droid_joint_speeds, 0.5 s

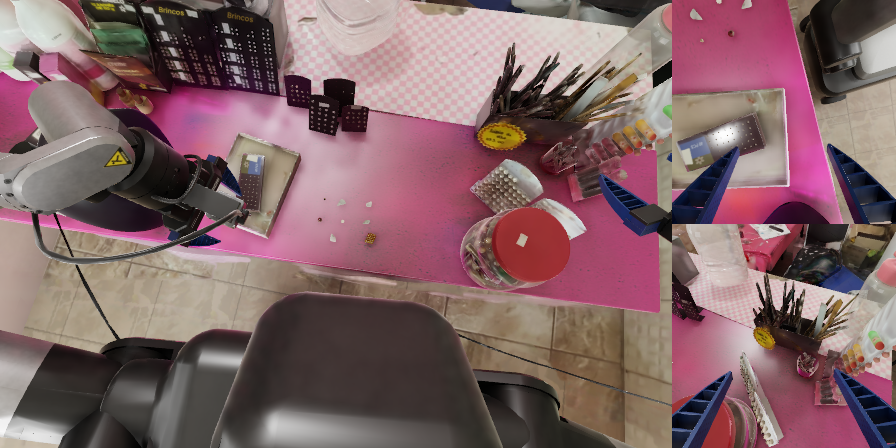R joints 26 -73 -74 -115 70 -80 77, 342 -417 247, 75 30 -59, 37 -93 -1, 102. L joints 36 125 50 -124 -50 -66 -23, 269 202 90, -8 -28 -96, -96 28 -1, 88. Camera 134 -11 718, 21 2 -98, 8 -100 0

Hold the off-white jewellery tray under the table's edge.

[0.00, 0.00, 0.00, 0.00, 0.00, 0.00, 0.00, 0.00, 0.11, 0.06, -0.06, -0.06, -0.10, 0.18, -0.01, 0.52]
